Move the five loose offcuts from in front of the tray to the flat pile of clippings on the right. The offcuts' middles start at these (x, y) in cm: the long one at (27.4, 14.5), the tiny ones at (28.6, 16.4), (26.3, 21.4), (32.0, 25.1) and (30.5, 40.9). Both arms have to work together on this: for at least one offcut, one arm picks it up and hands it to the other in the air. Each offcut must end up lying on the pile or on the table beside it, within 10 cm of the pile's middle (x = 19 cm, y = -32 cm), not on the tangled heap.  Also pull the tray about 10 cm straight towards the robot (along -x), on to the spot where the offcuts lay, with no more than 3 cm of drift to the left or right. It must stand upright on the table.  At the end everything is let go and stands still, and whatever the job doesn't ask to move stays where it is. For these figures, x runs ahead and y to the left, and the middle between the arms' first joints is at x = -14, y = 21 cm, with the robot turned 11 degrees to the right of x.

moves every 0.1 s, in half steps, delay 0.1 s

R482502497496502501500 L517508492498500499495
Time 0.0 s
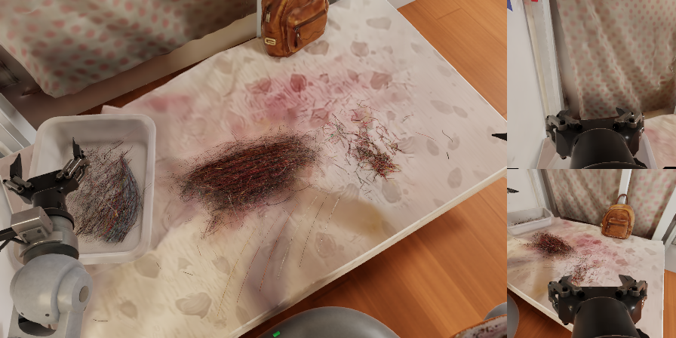C564 R618674365432560542553500585097e657654245 L403670346466525591594502535097e418680193

R466506496493504502500 L532516484494500498495
R434510489488504505491e508474488 L562528475491500495487e491490489
R415514485484506506490e510466488 L581534466487498494489e488486490
R396522479478506504485 L602542457485500495480
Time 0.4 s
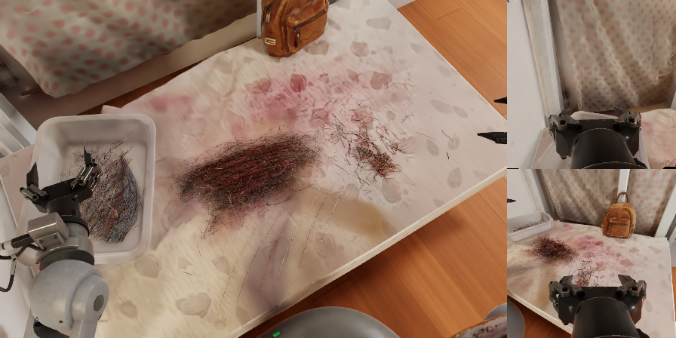C564 R607676363433561541558509581090e659648244 L412676341464533588593502537084e419681192

R379520479477508506490 L616544453485502494485
R371520476475508505486e533350516 L626552450482502490477e516518509
R377528472474506503490e523356540 L622548449481500492484e511514518
R372522474476504503486 L619544450483500495477
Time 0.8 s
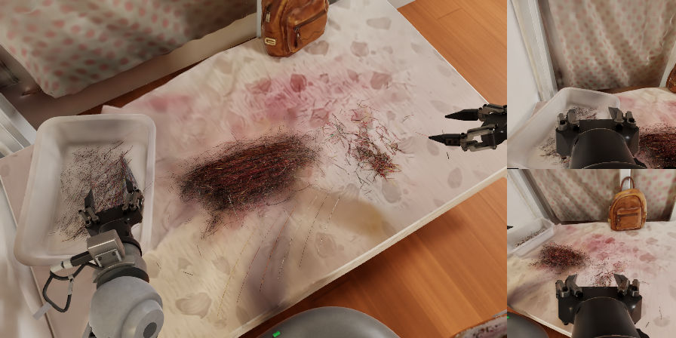C564 R583680360432564536564527572073e662632247 L434687330464545582592503539059e423685193

R373522477476506503491 L623548451483502493484
R371520476475506505486 L619556450484500491478e533530531
R370520474477506506490 L617560451484498491485e529524536
R372520474477506506486 L605572456487496494483
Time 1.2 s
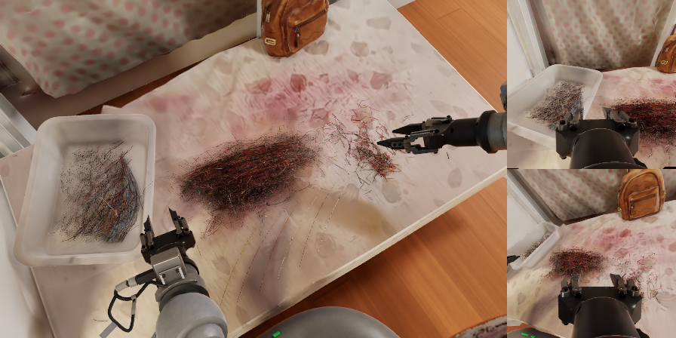C564 R559684357432567530568542560058e663620262 L457698320465557574591503540033e431692198

R369520471477506508491 L598586458490492493490
R370520474475506507486 L574598462491490495492
R371522472475506507490 L555594470494488498500e550530486
R369520476477506508486 L534582477494490498500
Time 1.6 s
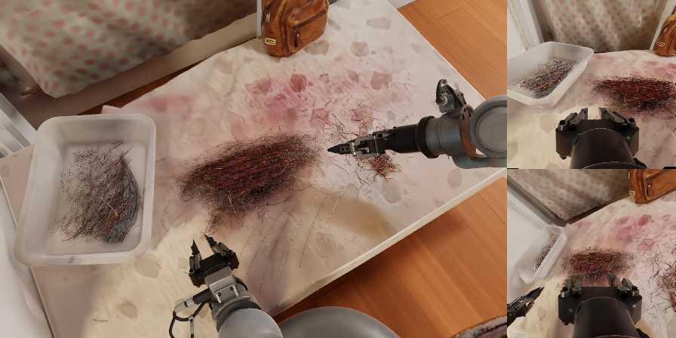C564 R534688354430568524569555546042e658622283 L472715313461561569588502547021e441699199

R371522472477506508490 L526570483496492499500
R384520476479504506488 L513544491499492502500e545520474
R398518478480504504492 L512534493e550520471
R419514484484504504492 L506518495
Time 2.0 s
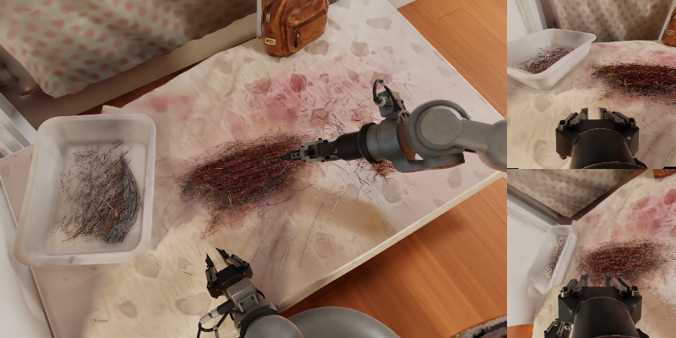C564 R511692350428567517569565532028e648624303 L476725310458562567586503551021e448702195

R435512487489504503495 L498506499
R457510491491504502500 Le525508485
R471506491493500502500e477490527 Le531510480
R486504498e488488513 L501504498
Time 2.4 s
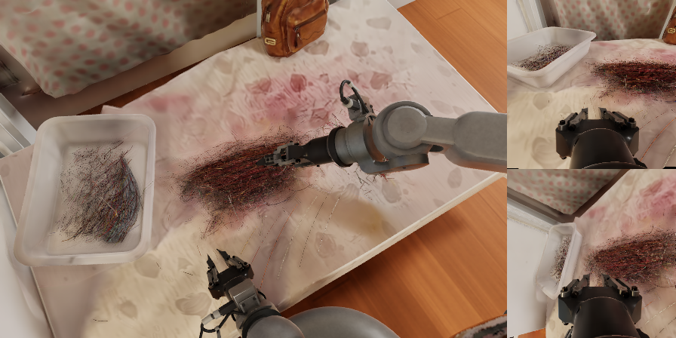C564 R501693348427567514568569527024e641626312 L476725310458562566586503551021e452704192

R498506499
hold
hold
hold
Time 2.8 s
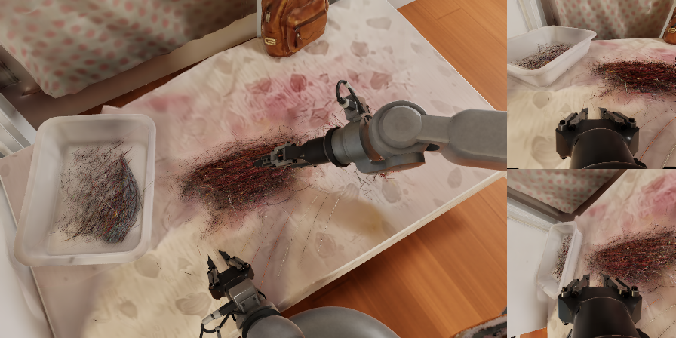C564 R501694348427567514568569526024e640624313 L476725310458562566586503551021e453704192

hold
hold
hold
L500506500
L502512501
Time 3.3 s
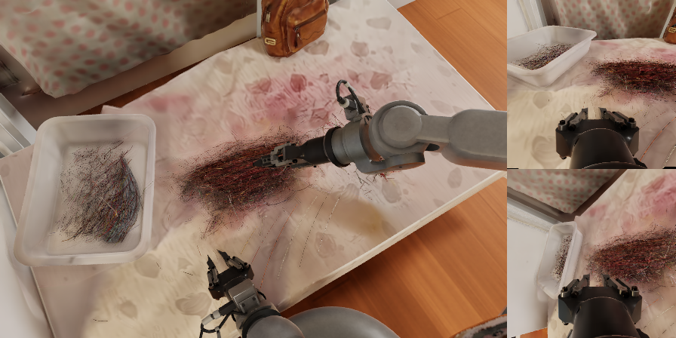C564 R501694348427567514568569526024e640624313 L476726310458562567586503551021e454704191

L501514498
L501516498e522506482
L501516498e525506480
L501516496
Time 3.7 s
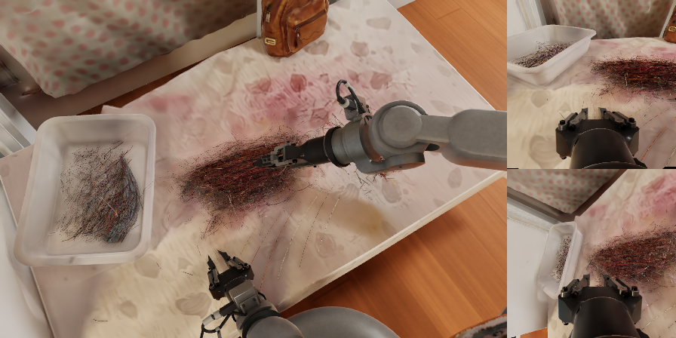C564 R501694348427567514568569526024e640624313 L476729310458562567586503551021e456704189

L500512500
L500514500
L500514500
L501512498e517502486
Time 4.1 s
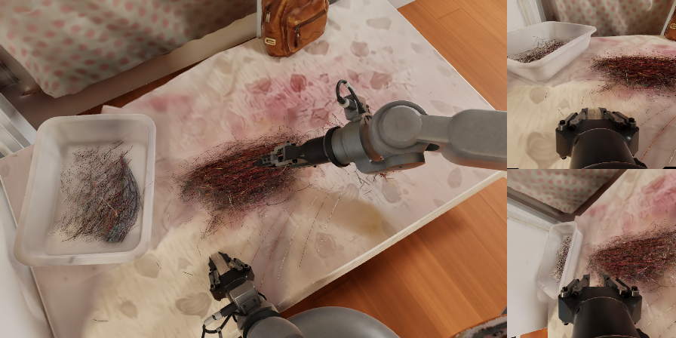C564 R501694348427567514568569526024e640624313 L476731311458562567586503552021e457705188

L499512498e519504485
L501512498
L500500500
L500500500500500500500
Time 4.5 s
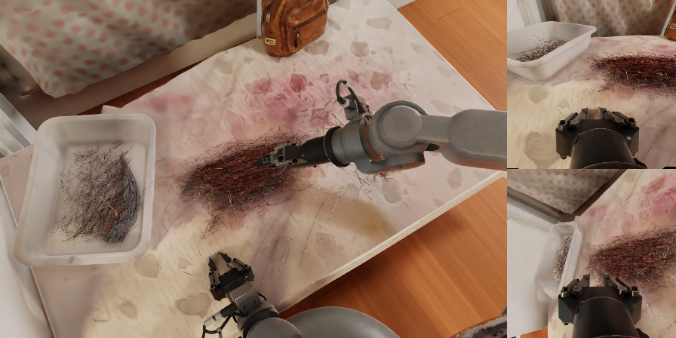C564 R501694348427567514568569526024e640624313 L476731311458561567586503551021e459705186

hold
hold
L501504498
L501508498
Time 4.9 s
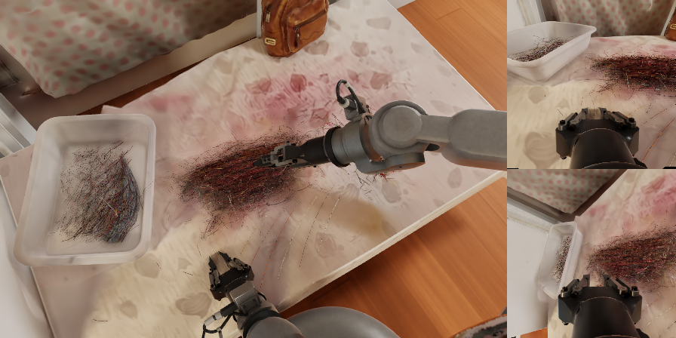C564 R501694348427567514568569526024e640624313 L476731311458561567586502552021e459705186

L501508498500500500480
L501508498500500500480
L501506498498500499489
L501504498e508502494
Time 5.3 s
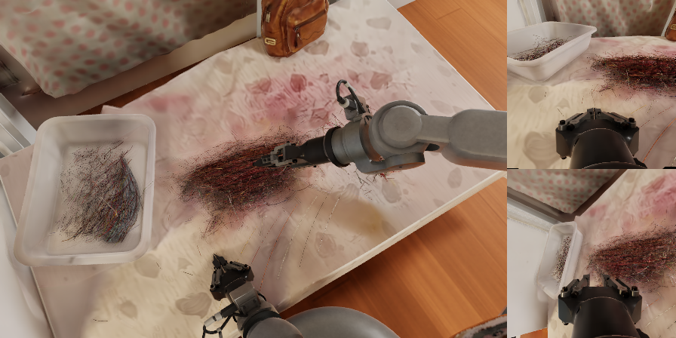C564 R501694348427567514568569526024e640624313 L476732311458561567586502552001e459705186

L500494500
L499484502
L495468509
L493454517
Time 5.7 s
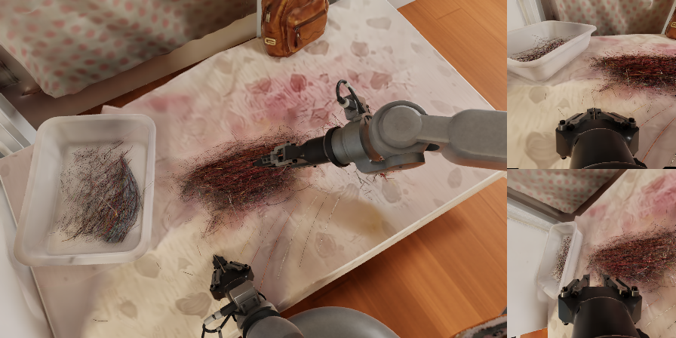C564 R501694348427567514568569526024e640624313 L476730311458562566586503551001e460706187

L494464513
L498482506
L498494501
L498494501
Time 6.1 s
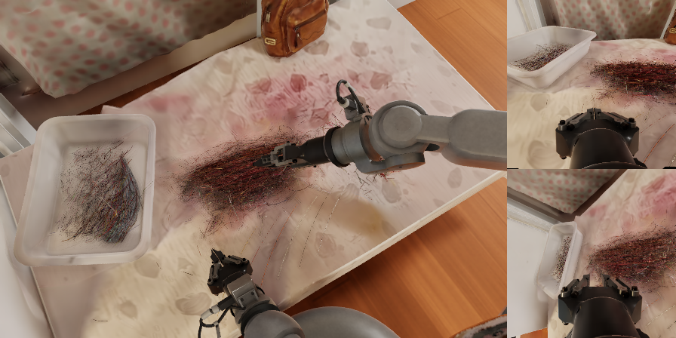C564 R501694348427567514568569526024e640624313 L475726313458562567586503552001e461706188

L498494501
L499496502
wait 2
R488500486 L499486504502506501500
R476500470502502501500 L500472508504510501500
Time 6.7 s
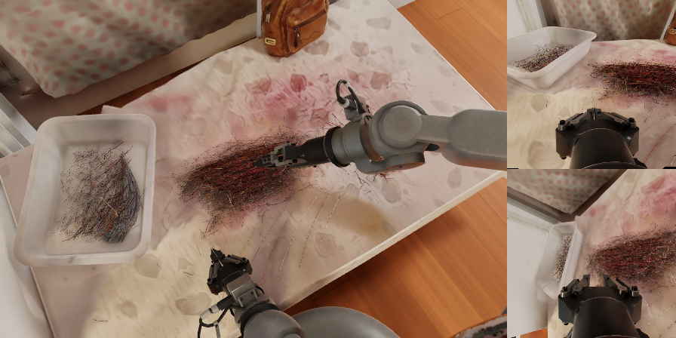C564 R500694347427567514568569526024e639625314 L476725313459561568586502550001e460706189

R457500441 L498450514505516504500
R442502420 L501436517507522504500
R429508414499498498500 L498428520510524503500e420472516
R426516420 L499428518508526502500e410464523
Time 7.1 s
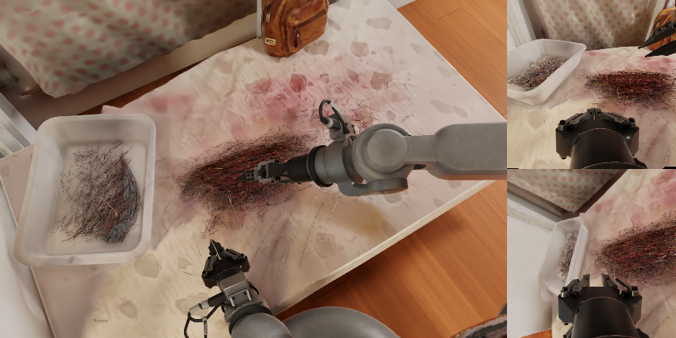C564 R492693338427567517568568525024e634625319 L475715316467558574592502540001e453704189

R433526445 L497436516507522504500
R444534471500498500500 L498448512508516502500
R464530494 L500468508504510501500e441468522
R478522498e468498518 L498478506502506501500e440466528
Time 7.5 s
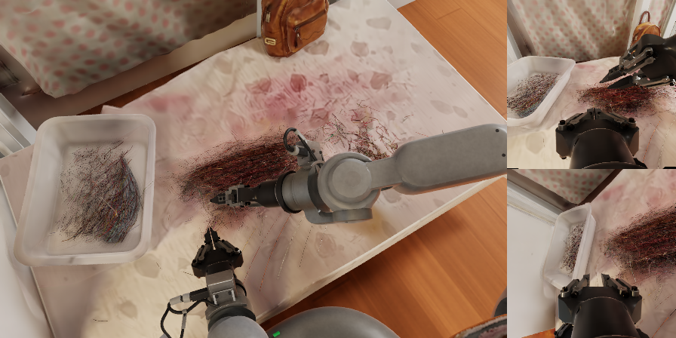C564 R479699328427567516569568525024e620628329 L475704319477555581597502526001e439698193

R491512503e485492510 L499488504
R499506504
hold
hold
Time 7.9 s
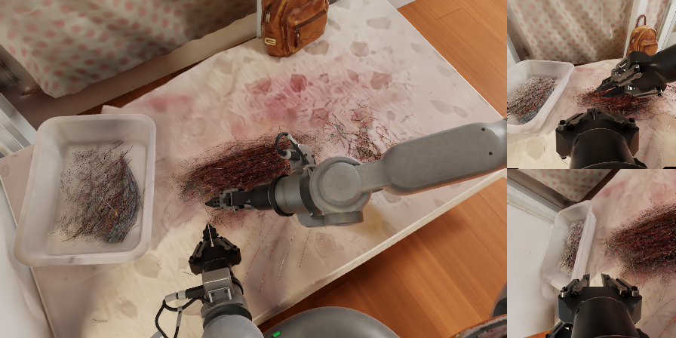C564 R478700329427567516569568525024e617627331 L475702319478554581597502525001e434694196

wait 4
R493506502
R485510502
R478518504
R474522505
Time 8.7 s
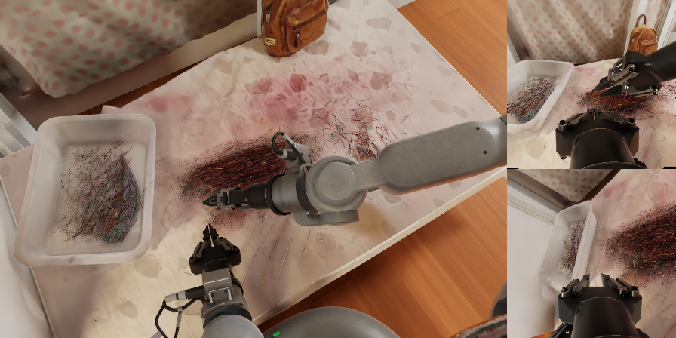C564 R475701330427567516568568525024e615628332 L475702319478554581597502525001e434694196

R479518506
R487510502
R493506502500500500476
R498502499500500500476
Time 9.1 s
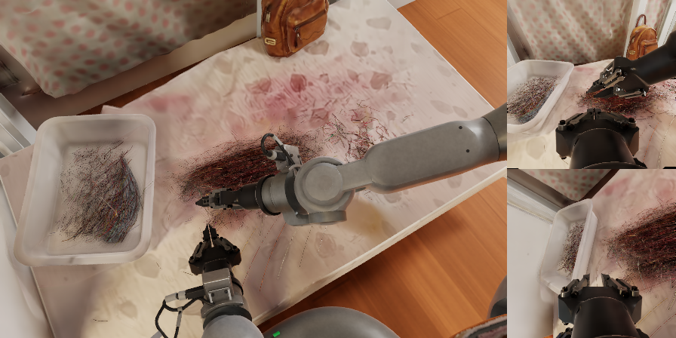C564 R472704330427567516569568525018e611629333 L475702319478554581597502525001e434694196

R500502500500500500487e495490503
Re495490503
hold
hold
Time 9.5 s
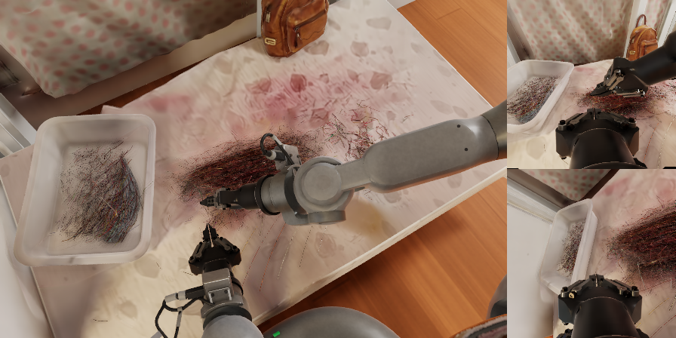C564 R472704331427567516569568525002e610628334 L475702319478554581597502525001e434694196

hold
hold
L502500501500500500524
L500498500500500500524
L498486499500500500518e469478520
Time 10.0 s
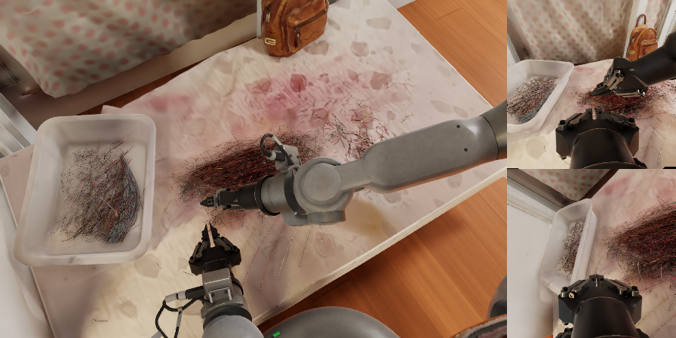C564 R472704330428567516569568525002e610628334 L475702319478554581597502524019e432693196

L494474500500500500505e460472530
R518500503501500496499 L473452492
R536502506502500492499 L460444482
R566508516502502486499 L425422478510500503500e418420467
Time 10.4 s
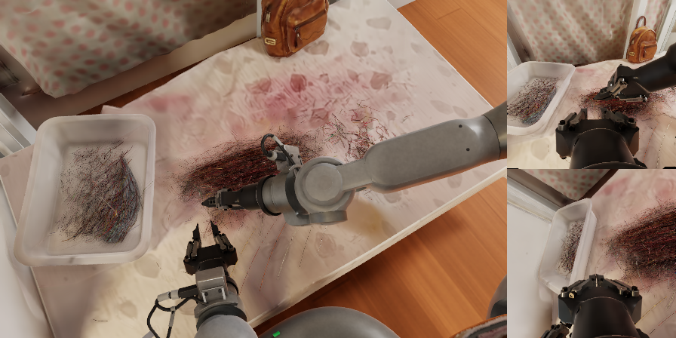C564 R474704330429568516570567526002e612627333 L472697318479555581597502524024e426688197

R585510521504502480499 L404412478513500504500e395380440
R607510526505502476499 L393404487521502508500
R621512528505502475499 L400402499527504508500
R625514535505504475499 L398408501527502508500
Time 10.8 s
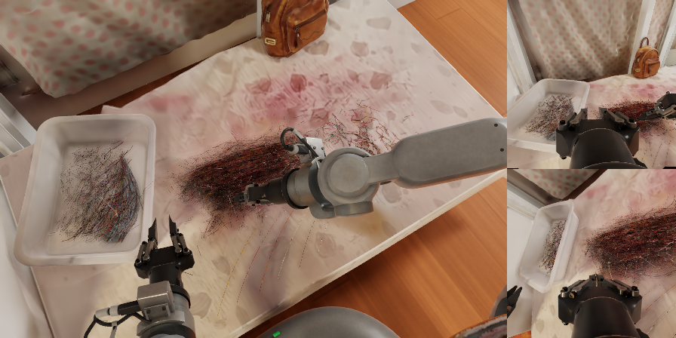C564 R495706335441579519580553528002e624623326 L452677314479542588598502522024e409663182

R623512541505504475499 L395410502527500508500
R620512552506504473499 L403420503525500507500
R615512561507504471499 L412432503521500508500
R610514572507504471499 L429448502515500506500
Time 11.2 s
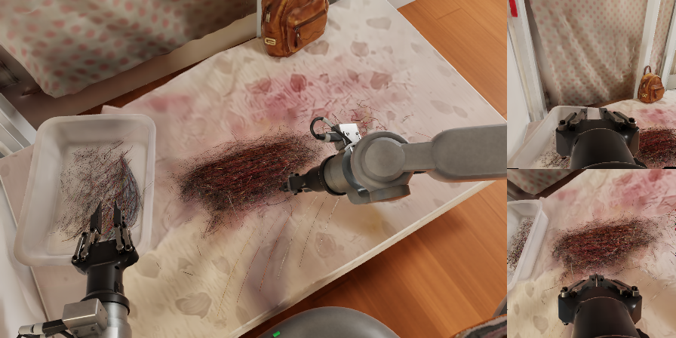C564 R516709342456587522588537529002e635621318 L435662315480526594598501521024e405642167

R606514578507504471499 L441458501513500506500
R606514579507504471499 L460474501510500503500
R606512579509504471499 L471484500
R606514579509504471499 L485492500
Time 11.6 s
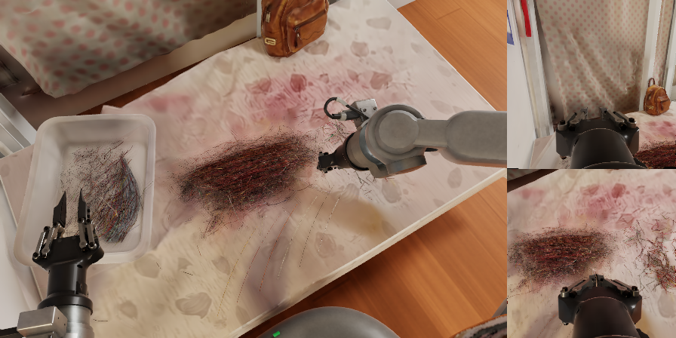C564 R540711358479594528595513530002e639620314 L425654315480518596598502520024e405630161

R606514578507504471499 L494494500
R605522575507504471499
R604532573506504473499
R588550555501504482499
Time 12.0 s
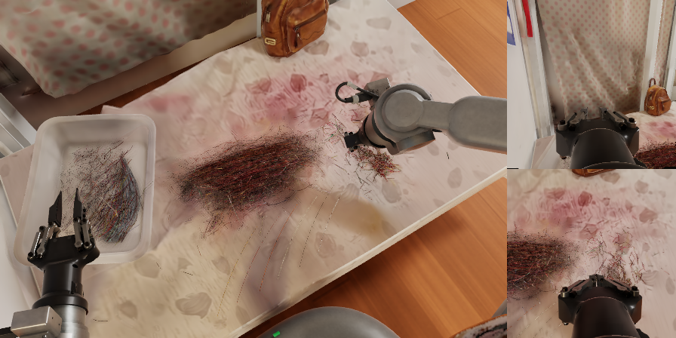C564 R558714372496594533595494529002e640620313 L425654315480518596598502520024e405629161

R570560544502504488499
R552558528500502494499
R539554518
R526538512
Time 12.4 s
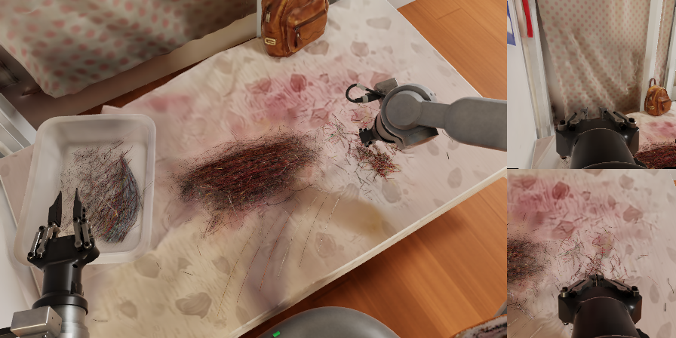C564 R570726380503594534595487528002e640621313 L425654315480518596598502520024e405629161

R521526506
R510512503e494490505
R506506502e494490505
R504504499
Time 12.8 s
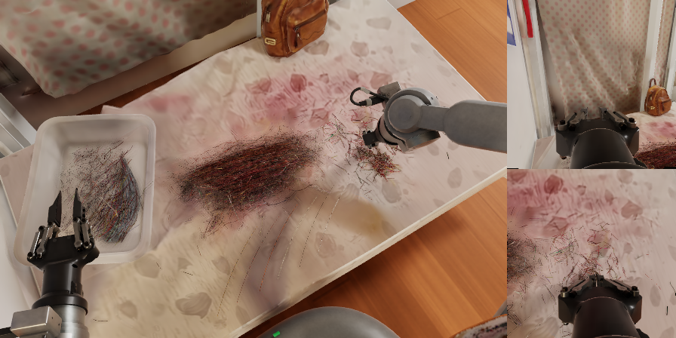C564 R572729381503594534595487528002e639621314 L425654315479518596598502520024e405629161

R504502499
hold
hold
R502502501500500500519
R502502501500500500519
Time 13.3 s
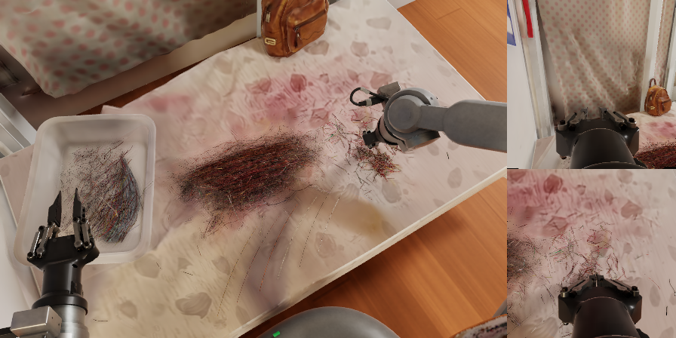C564 R572729381503594534595487528005e639621314 L425654315479518596598502520024e405629161

R502498499501500498514
R502494499
R493474496
R487456494
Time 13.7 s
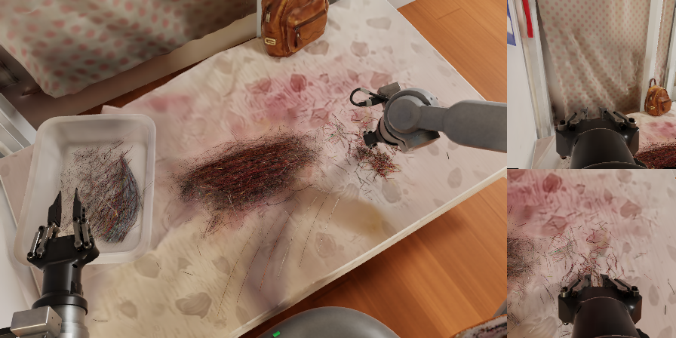C564 R573728381505594533595486528019e640620314 L425654315479518596598502520024e405629161

R467432486
R452422473501498502500
R419436455501494504500
R399460439500492506500e463468535
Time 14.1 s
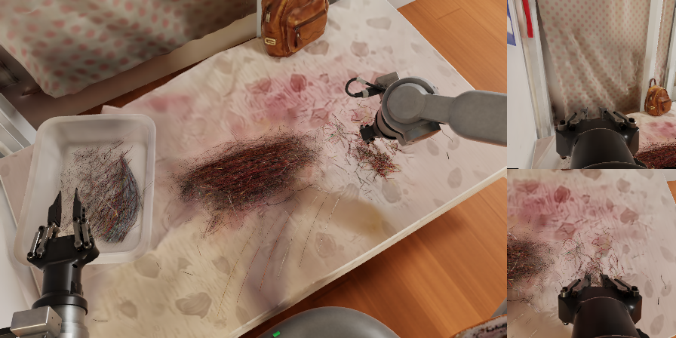C564 R564715375503594533595487527019e638618315 L425654315479518596598502520024e405629161

R388482429500490506500e446464549
R393498426499488502500
R391504424499488502500
R387502425499488504500
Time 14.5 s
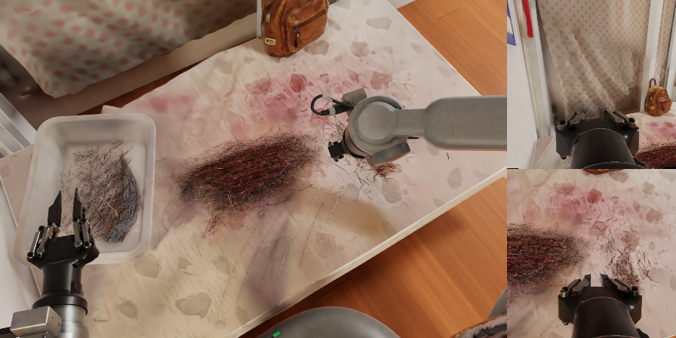C564 R542713361498594533594491532019e626613324 L425654315479518596598502520024e405629161

R387502425499488504500
R387500425501490504500
R387500423501490504500
R387500423499488504500
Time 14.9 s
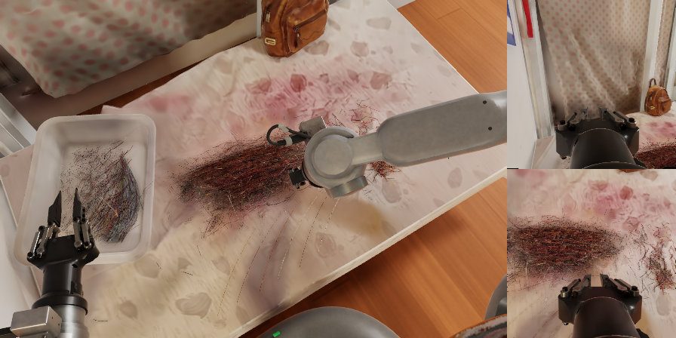C564 R521714347493594532593494537019e607611334 L425654315479518596598502520024e405629161

R387502425499488504500
R386500427501488504500
R387500425501490504500
R387500425498490506500
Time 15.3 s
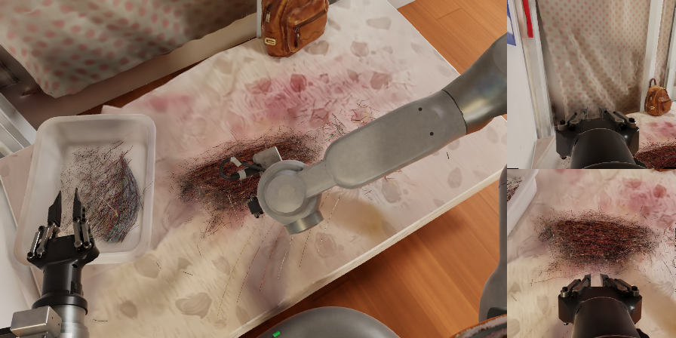C564 R499714332488594531591497542019e584613339 L425654315479518596598502520024e405629161

R386512427498490506500e382536504
R388522429501492504500e380548498
R405540440499494504500
R419550455499494502500
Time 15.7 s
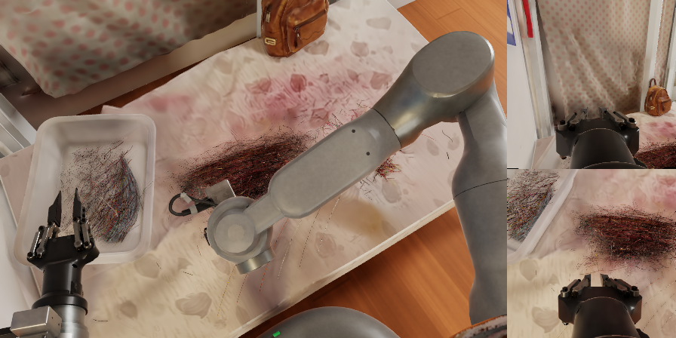C564 R478719319484594530588500547019e563619340 L425654315479518596598502520024e405629161

R445554475
R460552482e457552489
R476536491e477544493
R484524491
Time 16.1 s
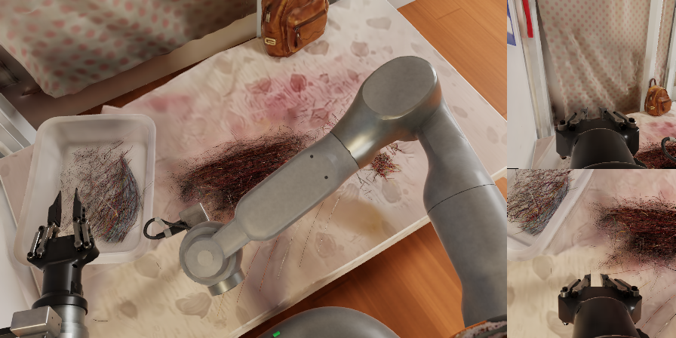C564 R470729315484594530588500548019e553627338 L425654315479518596598502520024e405629161

R488508498
R495502496
hold
hold
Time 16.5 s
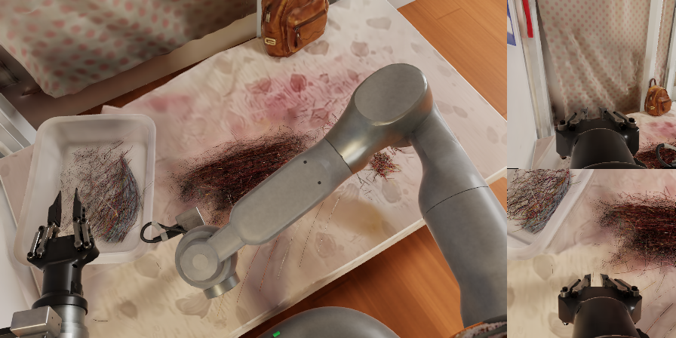C564 R469730315484594530588500548019e551630337 L425654315479518596598502520024e405629161

R495504496
R493506494499500502500
R493508494
R495506496
R496506499
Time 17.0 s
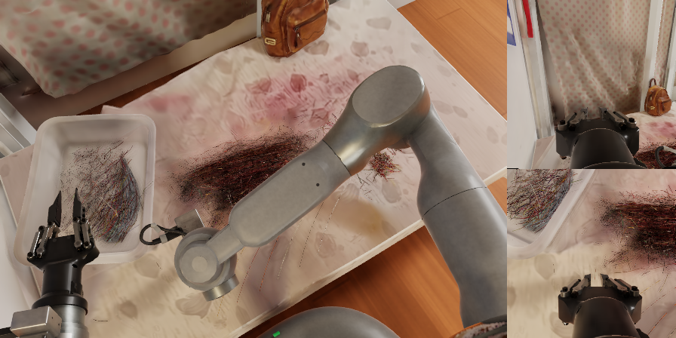C564 R468731314483594529588501548019e551630337 L425654315479518596598502520024e405629161

R498508499
R498510499
R498510499
R500500500
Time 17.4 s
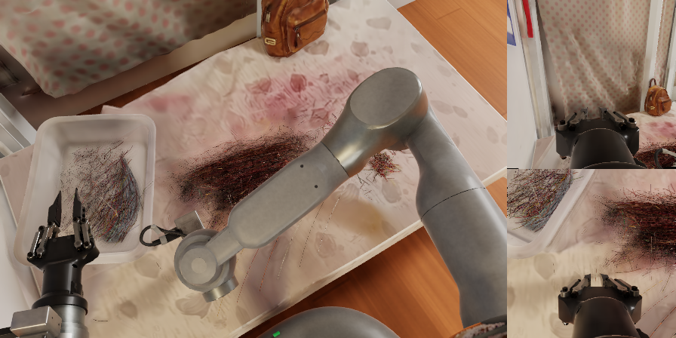C564 R468732314483594530588501548019e550631337 L425654315479518596598502520024e405629161

R500500500
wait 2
R500504500
R500506500
R500506500500500500481
R501508498500500500481
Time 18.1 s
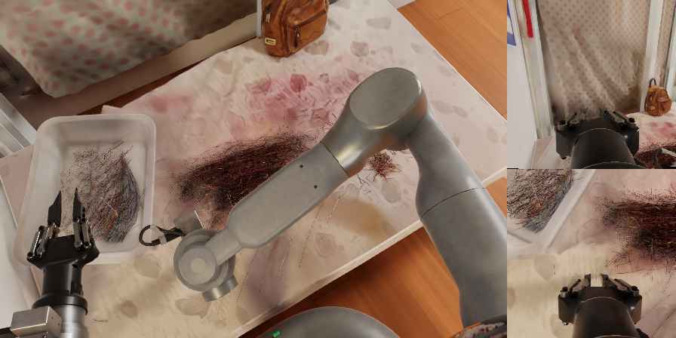C564 R467732314483594530588501548015e550631337 L425654315479518596598502520024e405629161

R502506499500500500490
hold
R502494499
R502484499
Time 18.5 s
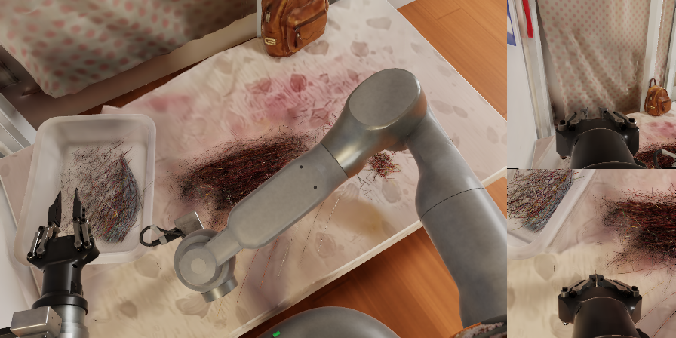C564 R467733314483594530588501548001e550631337 L425654315479518596598502520024e405629161

R506466502
R507454506
R503468503
R499488502
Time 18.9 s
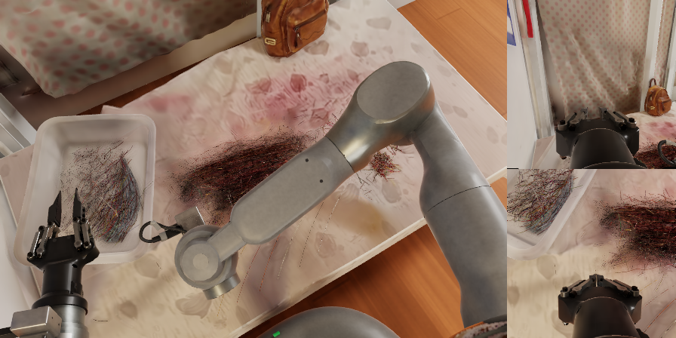C564 R468727314482594530588501548001e552628337 L425654315479518596598502520024e405629161

hold
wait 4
R513484504
R525470507
R547454516
